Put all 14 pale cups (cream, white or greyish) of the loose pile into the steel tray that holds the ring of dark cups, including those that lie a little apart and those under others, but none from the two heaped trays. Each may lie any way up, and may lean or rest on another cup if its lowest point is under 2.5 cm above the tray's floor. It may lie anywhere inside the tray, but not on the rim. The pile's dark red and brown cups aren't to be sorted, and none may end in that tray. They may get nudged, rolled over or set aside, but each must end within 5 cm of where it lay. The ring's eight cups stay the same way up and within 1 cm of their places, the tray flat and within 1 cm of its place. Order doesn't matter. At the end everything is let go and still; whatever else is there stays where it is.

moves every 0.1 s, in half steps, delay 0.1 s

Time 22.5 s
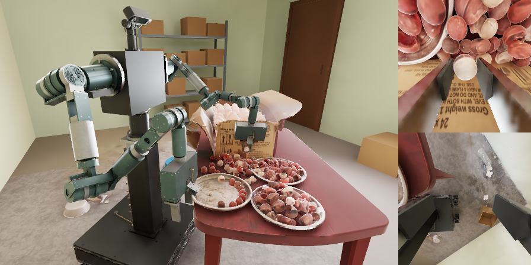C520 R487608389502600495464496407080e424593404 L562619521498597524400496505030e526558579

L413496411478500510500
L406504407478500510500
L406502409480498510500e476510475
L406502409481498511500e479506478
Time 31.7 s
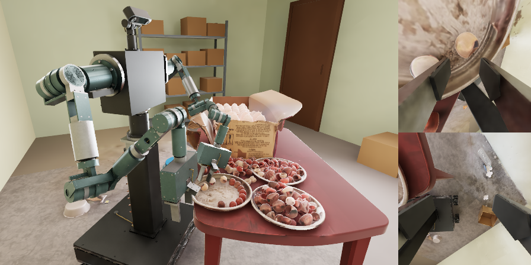C520 R488608389502600495464496407080e424593404 L506631468465591478418459460039e511566567

L563448549513508489500
L585472573525516480500
L595486582530520478500
L596492586532522477500
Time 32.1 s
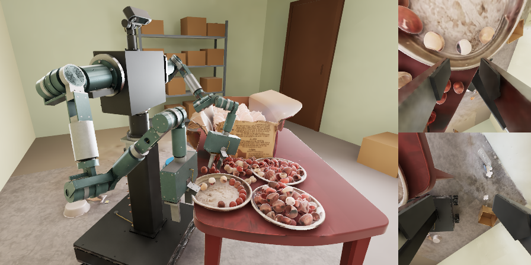C520 R488608389502600495464496407080e424593404 L522621483474597496410475465039e518558568

L596492586534522477500e508460480
L594494587535522479500e498468477
L586496581534520483500
L582494576533518486500
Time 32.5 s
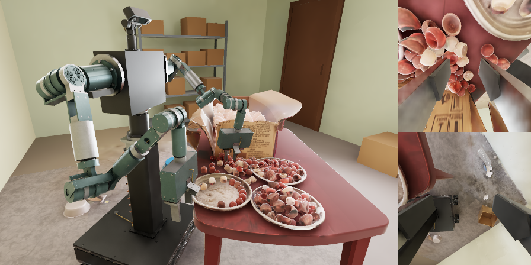C520 R488608389502600495464496407080e424593404 L543621502491597524403497477039e520550565

L563506562524514489500
L543518548516510492500e492510496
L519522529509504497500e487524499
L498524511
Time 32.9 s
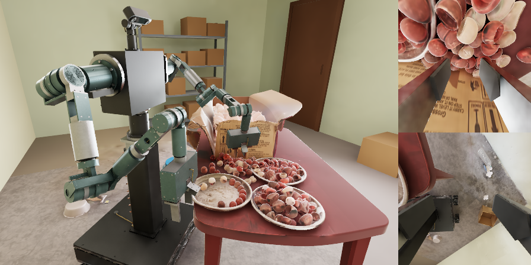C520 R488608389502600495464496407080e424593404 L553623513500592538401506484039e520548563

L497514503
L501504502
hold
hold
